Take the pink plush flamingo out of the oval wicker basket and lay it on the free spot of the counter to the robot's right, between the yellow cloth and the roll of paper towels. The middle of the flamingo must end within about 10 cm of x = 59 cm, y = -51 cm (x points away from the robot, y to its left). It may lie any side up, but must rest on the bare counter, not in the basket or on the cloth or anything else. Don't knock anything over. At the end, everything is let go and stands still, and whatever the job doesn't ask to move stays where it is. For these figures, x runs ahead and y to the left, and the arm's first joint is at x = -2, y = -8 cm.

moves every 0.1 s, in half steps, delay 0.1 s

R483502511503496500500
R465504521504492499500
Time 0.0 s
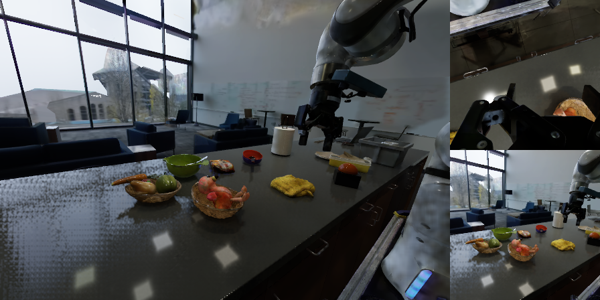C516 R563530362485595473407478472087e641440284

R428512545509482498500
R394518563512474495500
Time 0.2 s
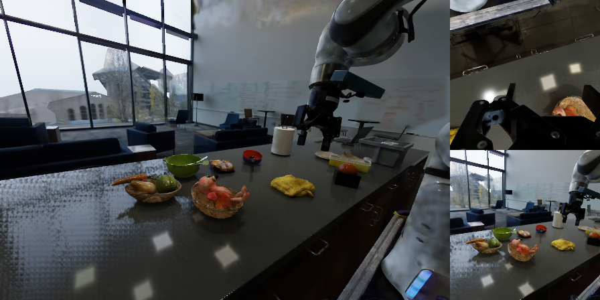C516 R562530364485596475407478470087e641440286

R361526580513468494500
R341534591512464493500
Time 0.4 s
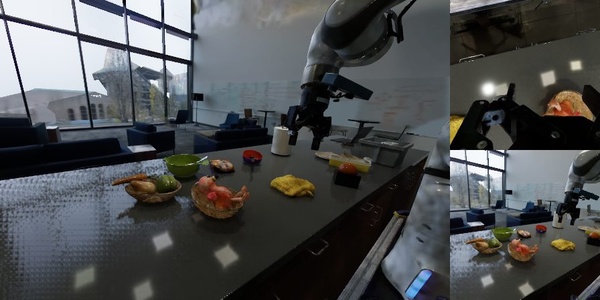C516 R555531368486597480409480464087e637436291

R334544597511460491500
R333552603512460490500
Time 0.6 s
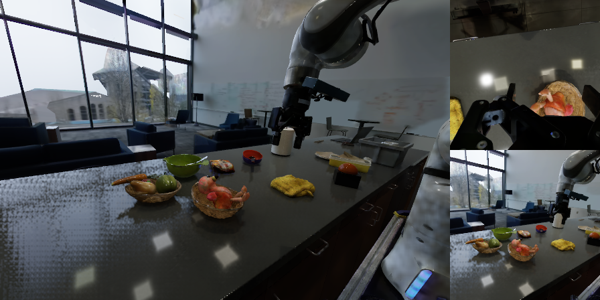C516 R544533373489598483412482455087e629431300

R337562605512460490500
R340568605515460490500
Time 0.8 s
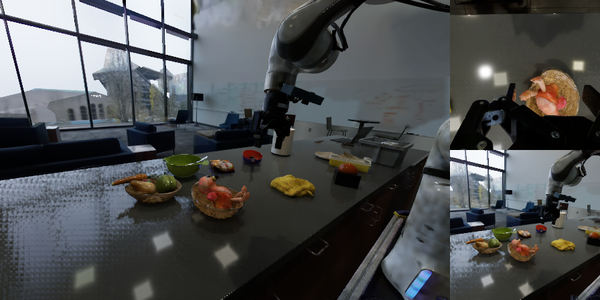C516 R533537380492599486417486447087e619428312

R346578600516460492500
R348584596518460493500
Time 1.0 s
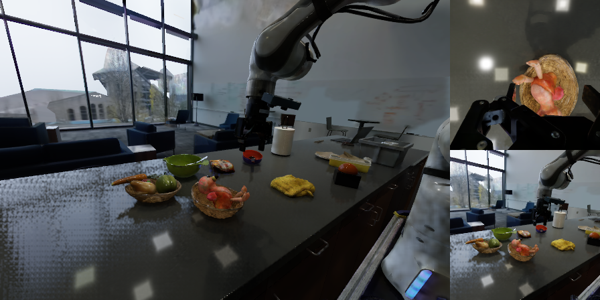C516 R522542387495599490422490438087e608427322

R363592586516462494500
R377594577515464496500
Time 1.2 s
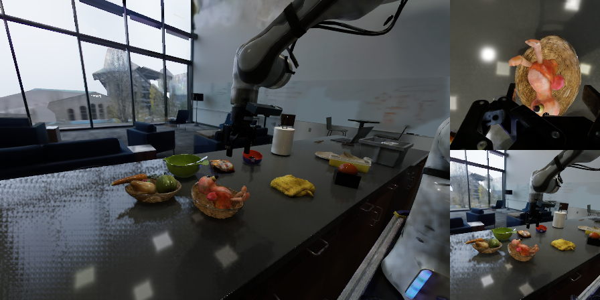C516 R512549394498600495428495431087e598429332

R401588562510474497500
R419580552506484498500
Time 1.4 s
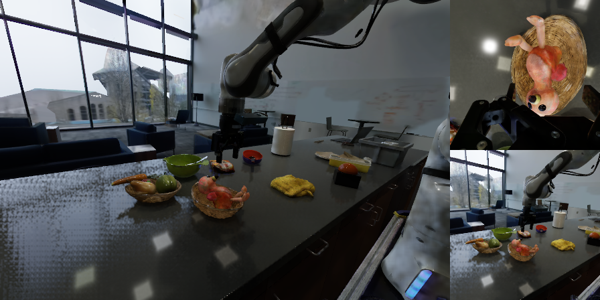C516 R504556399499600498434498425087e590433340

R441560539503492497500
R456542532
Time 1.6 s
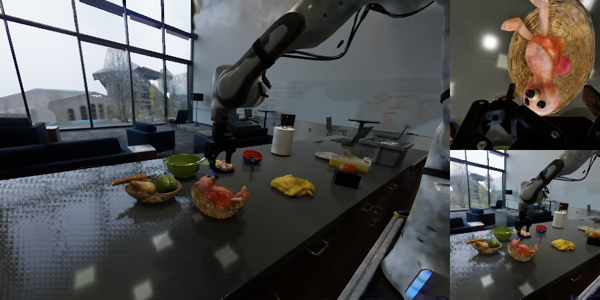C516 R499563402500600498437499423087e584437345

R471520522
R480504517
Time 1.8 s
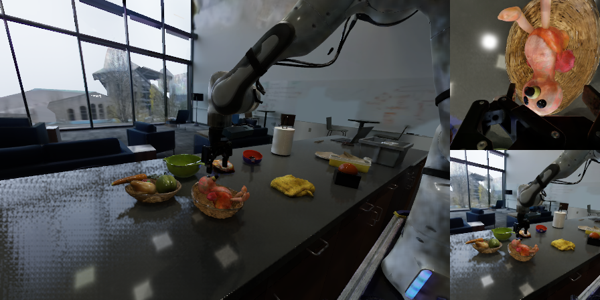C516 R496567403500600498437499422087e581439348

R486496512
R489492509
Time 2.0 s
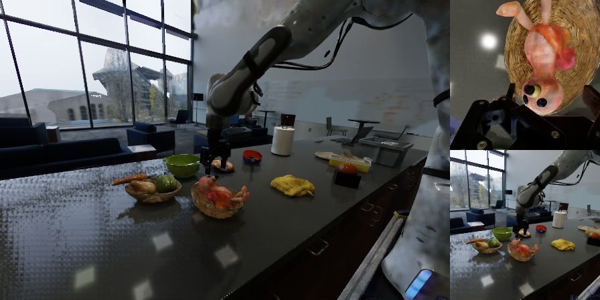C516 R495568404500600498437498422087e580440349

R494494508
R494494508
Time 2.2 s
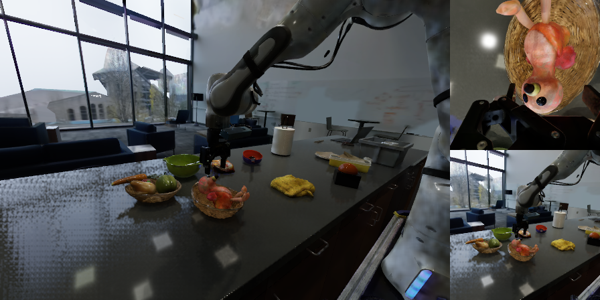C516 R495567404500600498438499422087e580440349

R495496507
R497498505
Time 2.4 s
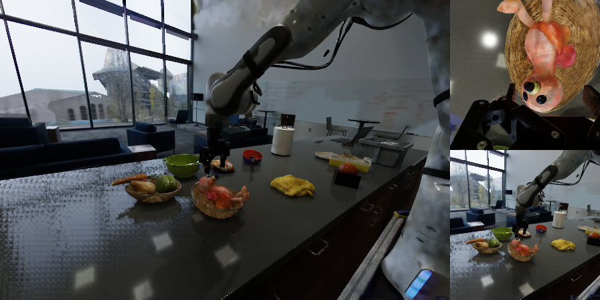C516 R494567404500600499438499421087e580440349

hold
hold
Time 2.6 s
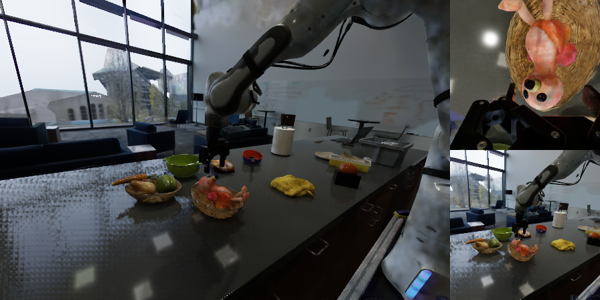C516 R494567405500600500438500421087e580440349

hold
hold
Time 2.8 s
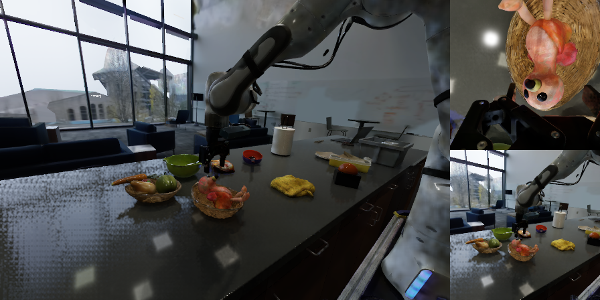C516 R494567405500600500438500422087e580440349

hold
hold
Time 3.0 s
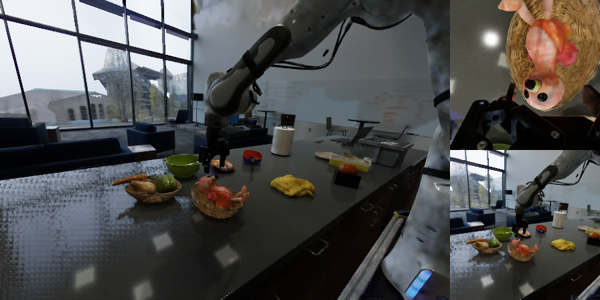C516 R494567405500600500438500422087e579440349

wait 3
R502520496
R502542493500498500500
R502568493
R499584496
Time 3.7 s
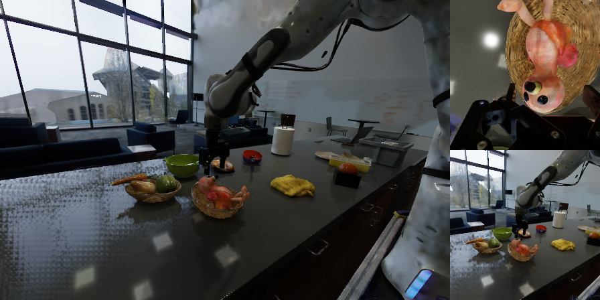C516 R494569405501600499438500421087e578441350

R499586496
R500580497
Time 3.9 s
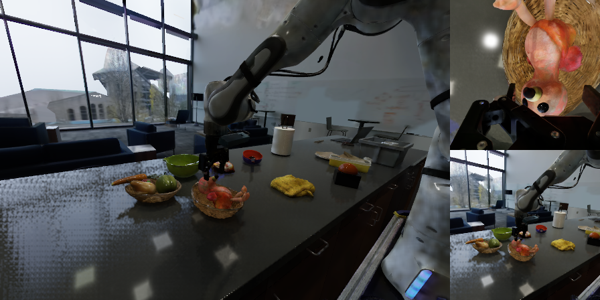C516 R494575404502600499438500421087e576443352

R502564499
R500550500
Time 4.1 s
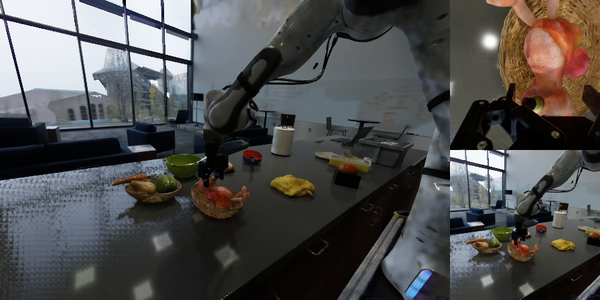C516 R494582404502600499439500421087e574446354

R500532500
R498522501
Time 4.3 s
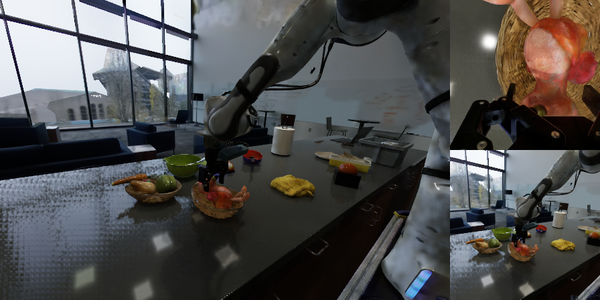C516 R494586404502600499439500421087e572448355

R497512500
R498506501
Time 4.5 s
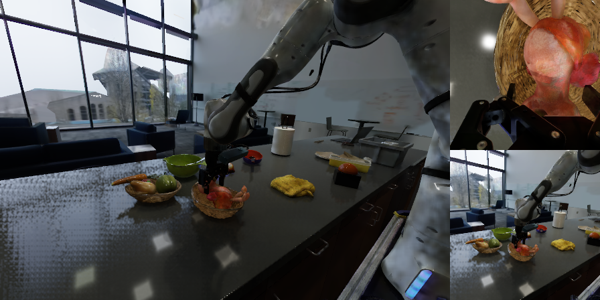C516 R495588404502600499439500421087e572449356

R498502501
R498500501
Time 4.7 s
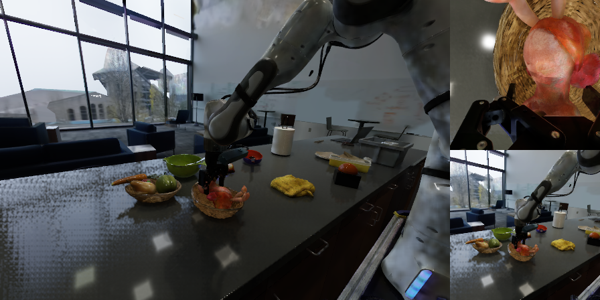C516 R495588404502600499439500421087e571449356

R498498501503498503460
R498498501503498503460
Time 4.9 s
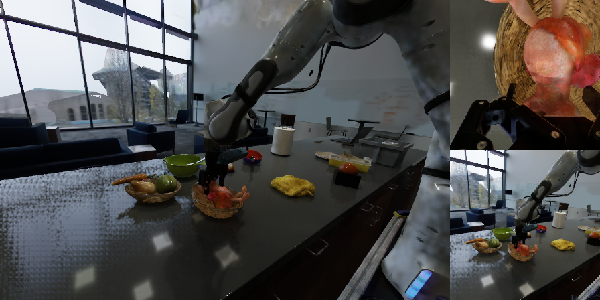C516 R494588404502600499439500421086e571449356

R500498500503500503460
R502500499501500502460
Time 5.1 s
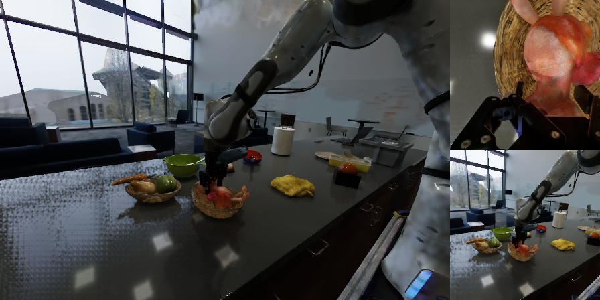C516 R494588404501600500439500421061e571449356

R505500496500500500460
R506500495500500500460
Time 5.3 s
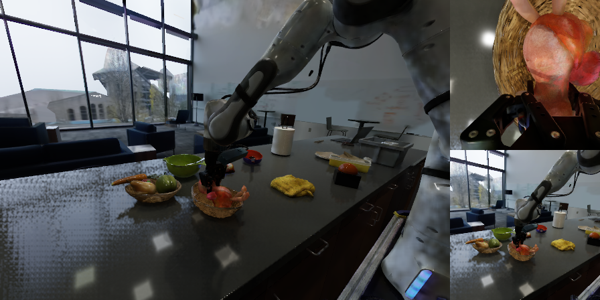C516 R494588405500600500439500421043e571449356

R506500495500500500460
R505500496500500500460
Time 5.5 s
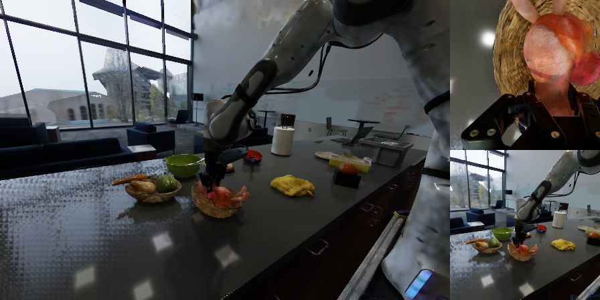C516 R494588405500600500439500421042e571449356

R505500496500500500460
R505498496
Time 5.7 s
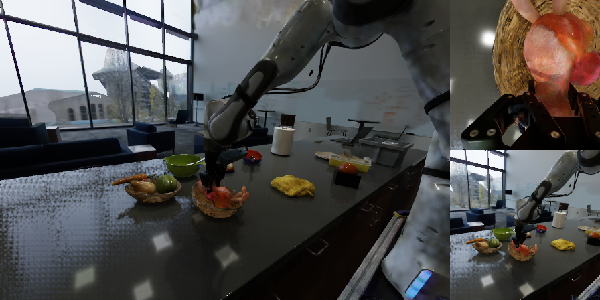C516 R494588405500600500439500421042e571449356

R505498496
R505498496
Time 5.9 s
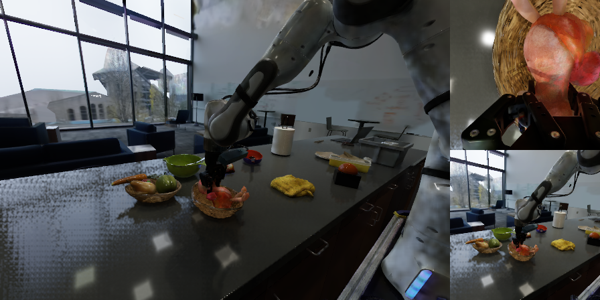C516 R494588404500600500439500421042e571449356

R506498498
R506498498
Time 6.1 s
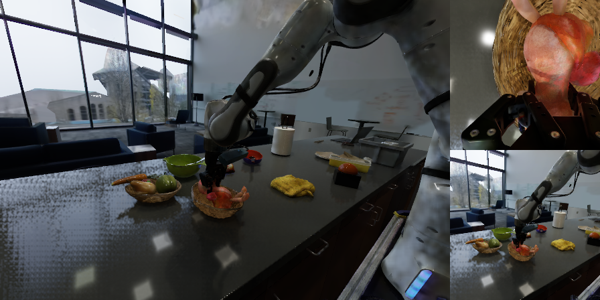C516 R494588404500600500439500421042e571449356

R504498499
hold
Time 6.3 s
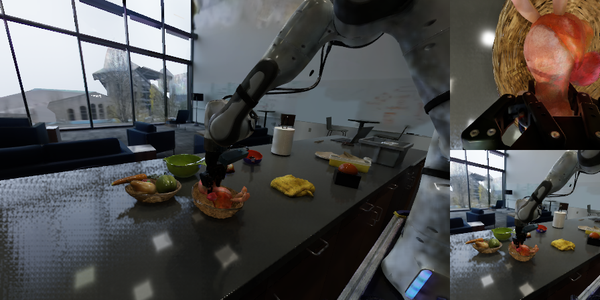C516 R494588404500600500439500421042e572448356

hold
hold
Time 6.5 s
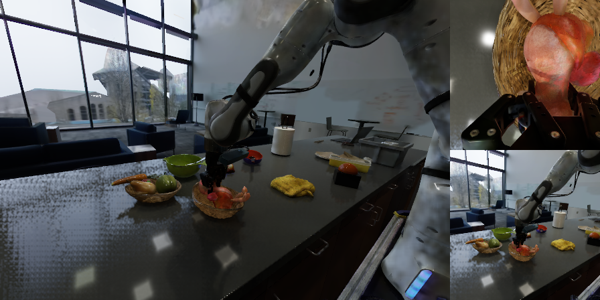C516 R494588404500600500439500421042e572448356

hold
R498480501
R498460501
R498416501
R498376501
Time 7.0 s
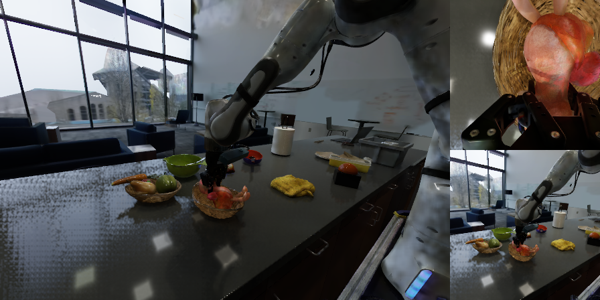C516 R494587404500600500439501421042e572447355

R514340514
R529322528
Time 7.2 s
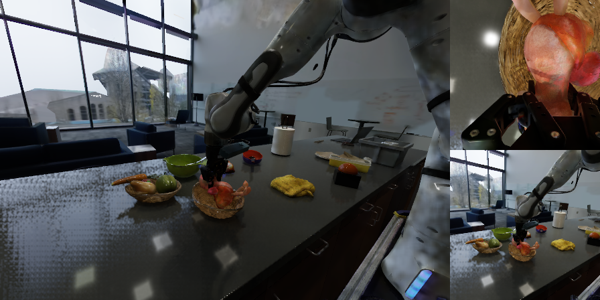C516 R495580405501600501439502421042e575445353

R566352560495502504490
R593392586494504505490
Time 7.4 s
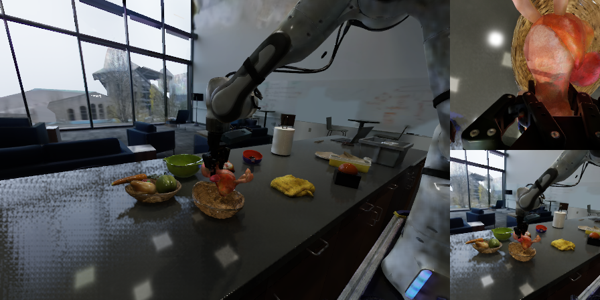C516 R497567408502600503438503422042e580440349

R617442608493506504490
R624478618493508504490
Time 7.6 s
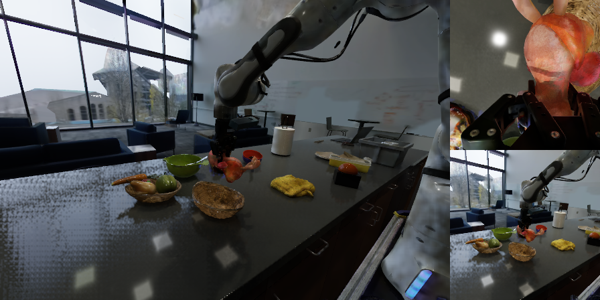C516 R505558415502600503437504423042e586437347

R622496617493508504490
R615498615492510506490
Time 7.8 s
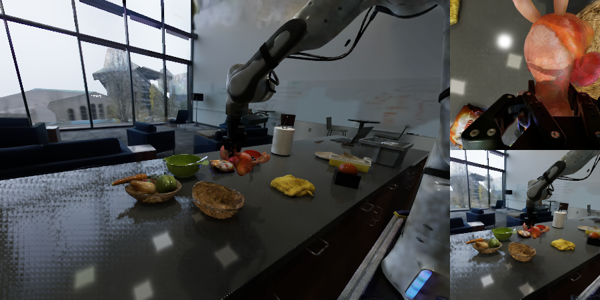C516 R517557425503600503434504425042e589436348

R609496615492510506490
R604494619494510508490
